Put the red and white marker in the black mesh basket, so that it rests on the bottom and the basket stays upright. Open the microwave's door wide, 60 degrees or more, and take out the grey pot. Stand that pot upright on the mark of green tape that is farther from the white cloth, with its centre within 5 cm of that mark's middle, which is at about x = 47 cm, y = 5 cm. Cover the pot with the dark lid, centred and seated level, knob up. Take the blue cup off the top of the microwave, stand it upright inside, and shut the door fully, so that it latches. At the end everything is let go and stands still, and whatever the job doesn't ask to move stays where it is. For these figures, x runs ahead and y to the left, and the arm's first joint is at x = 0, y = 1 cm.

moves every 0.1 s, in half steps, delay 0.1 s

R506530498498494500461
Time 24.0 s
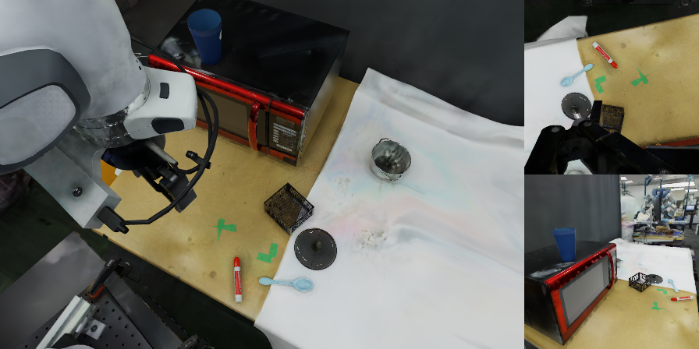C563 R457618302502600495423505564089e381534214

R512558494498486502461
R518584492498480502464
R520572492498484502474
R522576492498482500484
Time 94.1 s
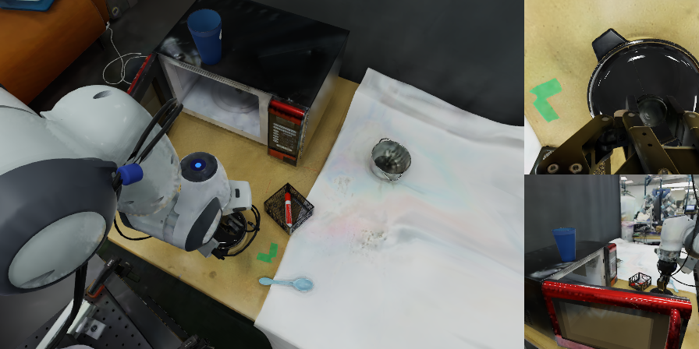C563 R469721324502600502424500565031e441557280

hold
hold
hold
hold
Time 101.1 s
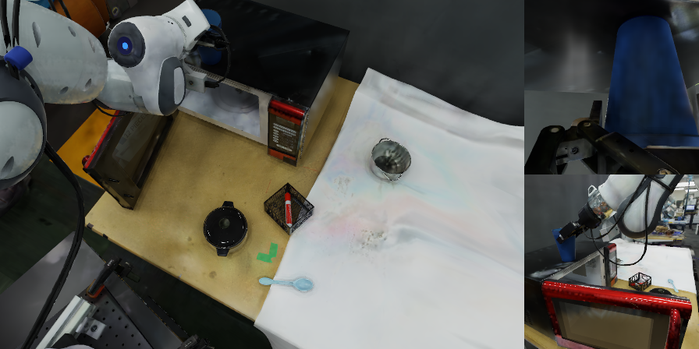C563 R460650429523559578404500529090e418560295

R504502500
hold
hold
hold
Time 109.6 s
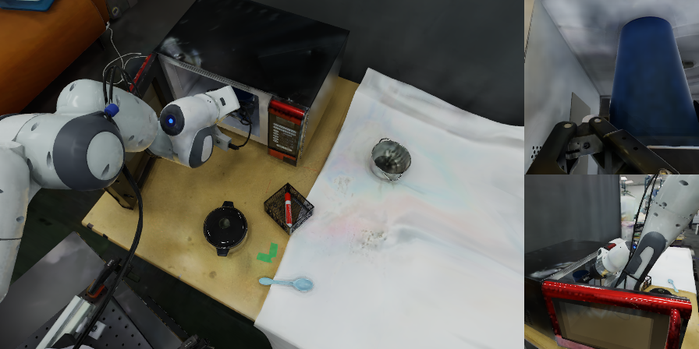C563 R481708425542560569415500552077e418606313

R498498500500500500513
R498498500500500500513
R498498500500500500506
R484492476494500504500
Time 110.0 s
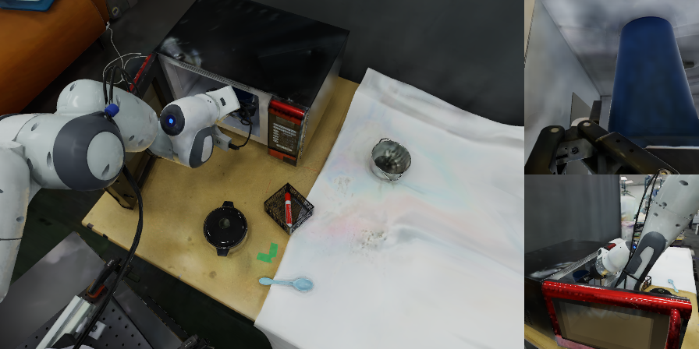C563 R482708425542560569415500552090e418605313

R470488452488500506500
R454474430484498510500
R441458416480498512500
R446456430482496510500
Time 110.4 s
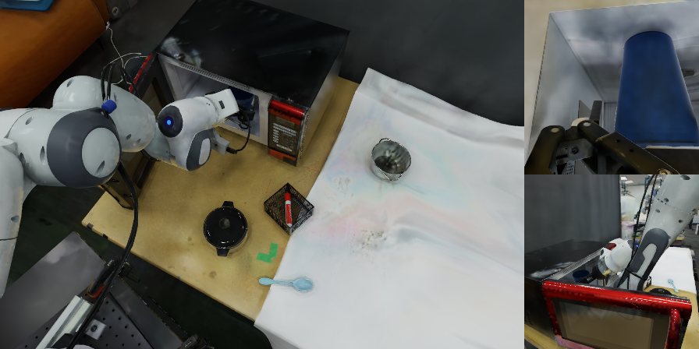C563 R479708419541564565415499553090e417599312

R444428422480494510500
R441406412478492510500
R437384402474490512500
R433368392472490512500
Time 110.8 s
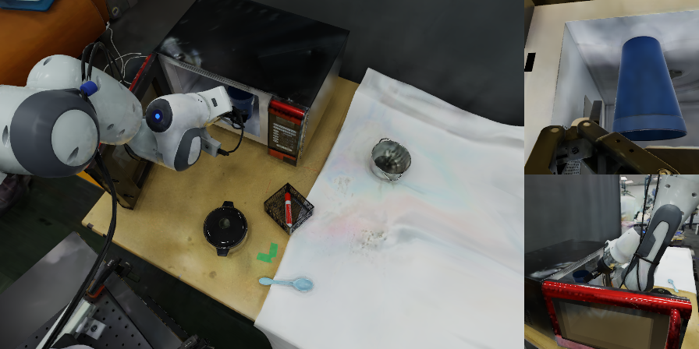C563 R475700412538569562415499553090e416585309

R443396412478492510500
R441394408478492510500
R439394404478490510500
R429388398476490512500
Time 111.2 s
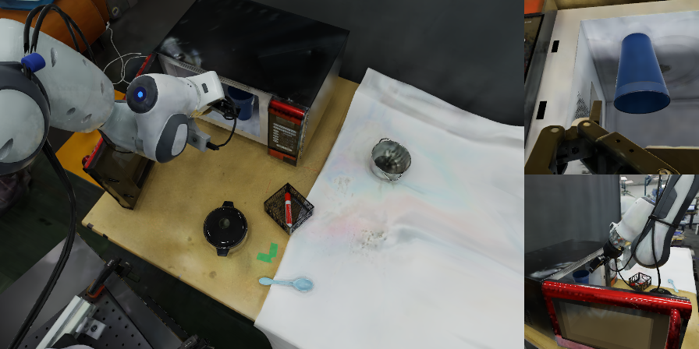C563 R469683401533577555414499552090e412562297

R421378394474490512500
R435404414480492510500
R426422426482492508500
R422442434482494508500
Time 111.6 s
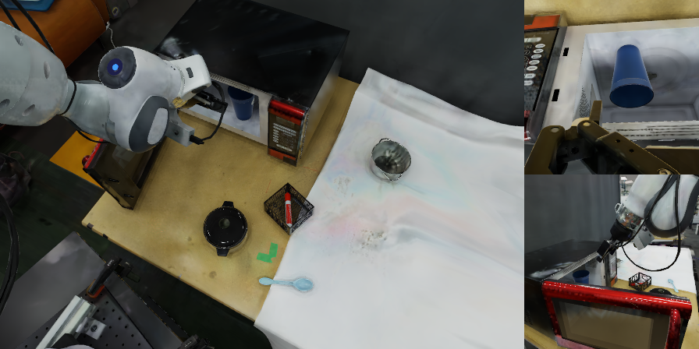C563 R460669391527583549413499550090e407548285

R416450439480494508500
R432462456486496508500
R426466462488498510500
R422474464486500510500
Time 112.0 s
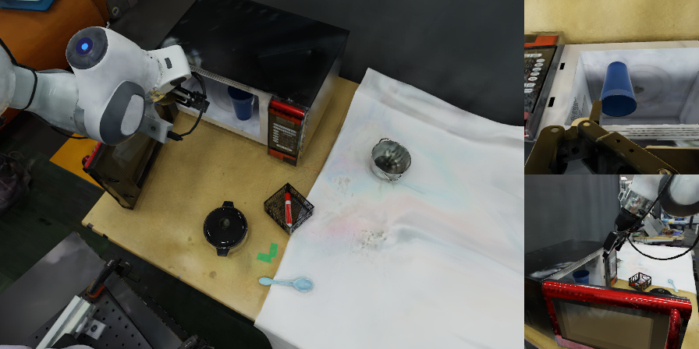C563 R451664385524587543412500548090e401542277

R412476467484500510500
R428478474488500506500
R424482478488500508500
R422486476486500508500
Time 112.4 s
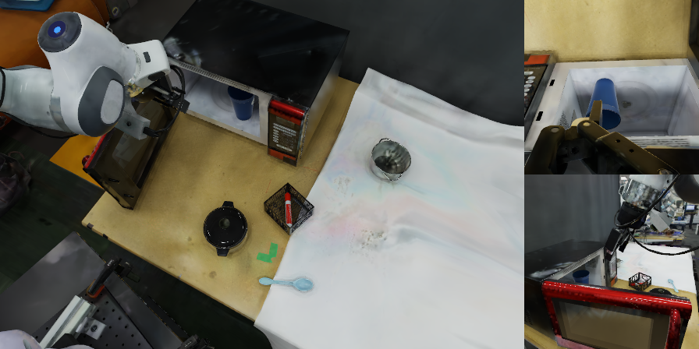C563 R440662382520591536412500548090e398539271

R410488477484500508500
R430486482488500506500
R428484486488500506500
R426484486488502506500
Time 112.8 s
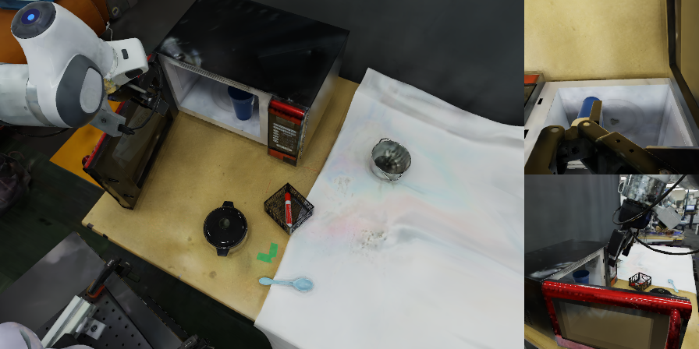C563 R428663379516594530412500548090e396537268

R416482487486502508500
R434480492488500506500
R428480494488500506500
R424482492488502506500
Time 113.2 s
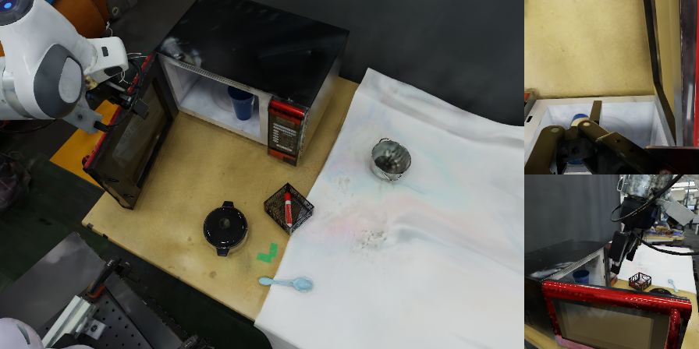C563 R417663377512596523413499549090e394536266

R410484493486502508500
R428484494488502506500
R424484496488502506500
R420484494486502508500
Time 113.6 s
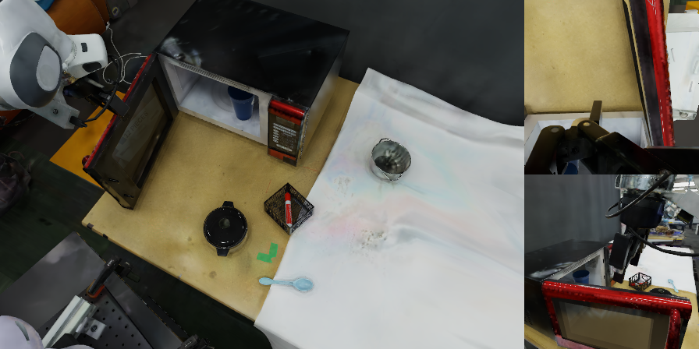C563 R404662375509598516413500549090e393536265

R412484495486502508500
R426486498490502508500
R434488500490504506500
R446490500490504506500
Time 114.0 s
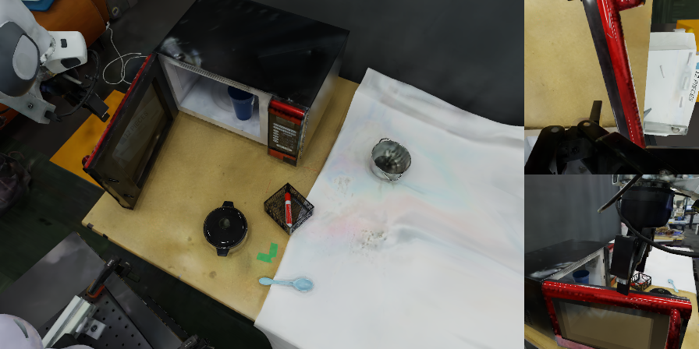C563 R393661373505599510413500549090e391536265

R452492500492504504500
R456492504492502504500
R462494506494502502500
R468496506494502502500
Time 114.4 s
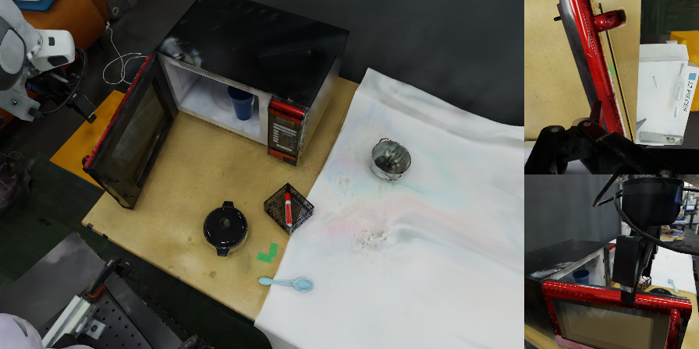C563 R387661372503600506413499549090e390536265

R472498508
R474498508496504500500
R474498508496504500500
R474498508494504500500
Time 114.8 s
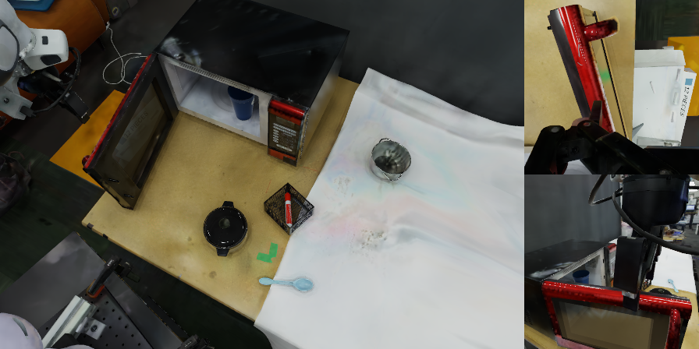C563 R384660372502600505413499549090e390536265

R480498510
R486498512
R490498512
R492498512
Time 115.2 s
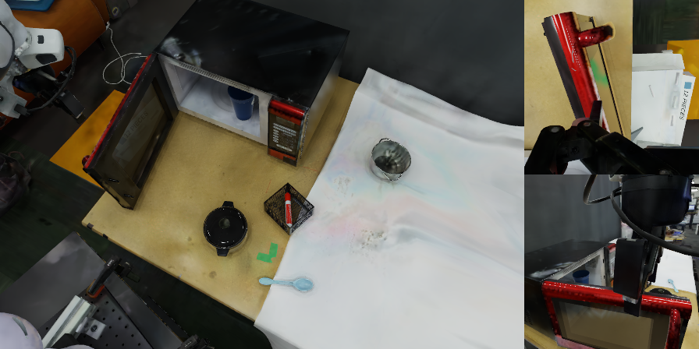C563 R382660371501600503413500549090e389537266

R492498510
R494498510
R496500506
R498500504
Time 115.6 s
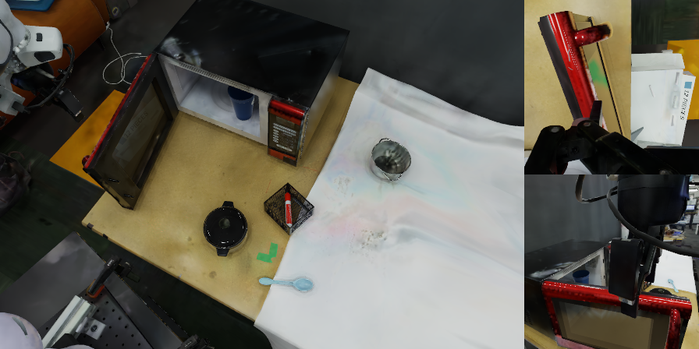C563 R381660373502600502414500550090e388537267

hold
hold
hold
hold
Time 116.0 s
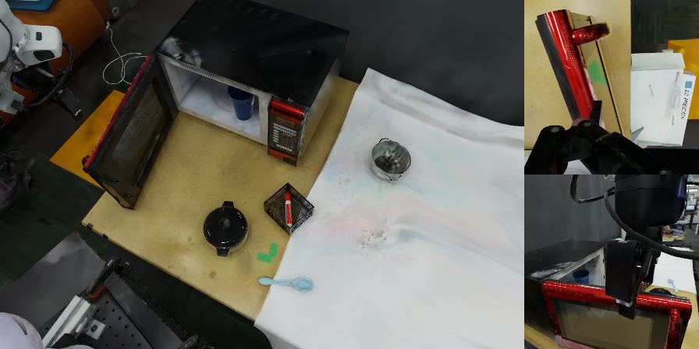C563 R381660373502600502414501551090e388538268

R506530496502500500460
R510558496502500500460
R510560496502498500460
R514578498502498500460
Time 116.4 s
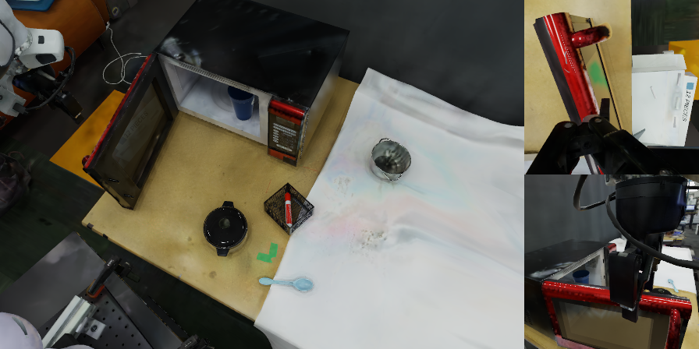C563 R381663372502600501414501552071e387538269

R514588500504496502460
R514570502504496502460
R526572500506494500460
R534570496506494500464
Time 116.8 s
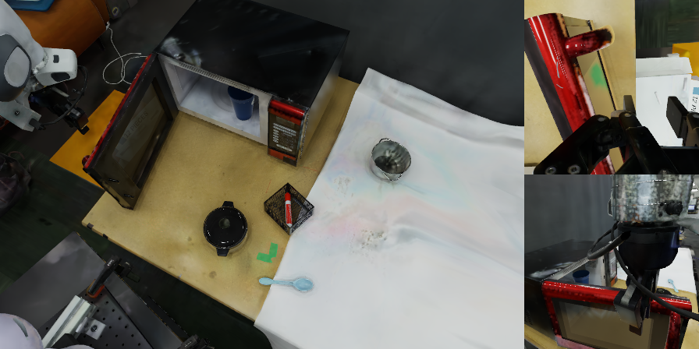C563 R382674372502600500415502552032e384542274

R548554490508494500474
R560538486508496500484
R566520482508496500494
R568506480510496500500
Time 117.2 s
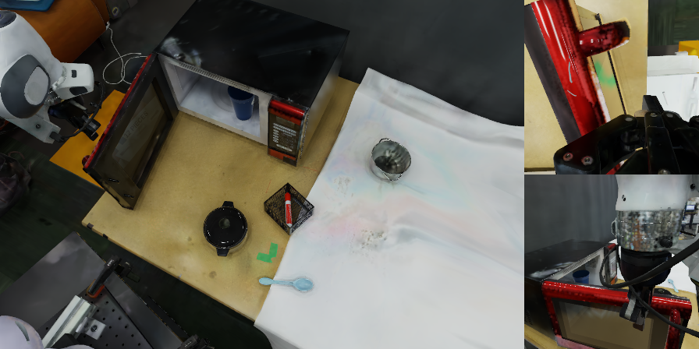C563 R388682371503600501415502552000e383544277

R578498476512494498500
R500500500500500500500
R500500500
R476498504
